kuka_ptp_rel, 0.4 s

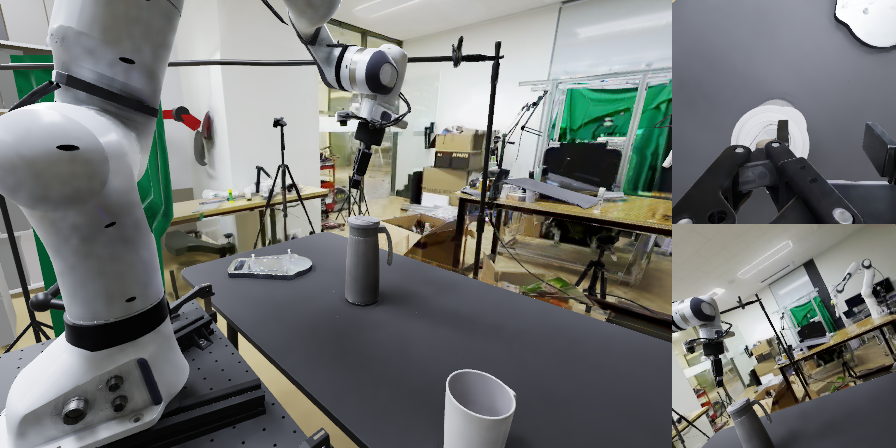R joints -18 22 31 -100 2 108 51, 577 147 323, -22 17 -96, 64 77 -1, 55. Camera -21 -492 456, 62 74 -27, 77 -64 0

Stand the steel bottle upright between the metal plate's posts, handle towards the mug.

PTP_REL {A1 -0.68, A2 6.58, A3 -2.33, A4 8.71, A5 -1.20, A6 -5.62, A7 -4.50}
GRIP(55.2)
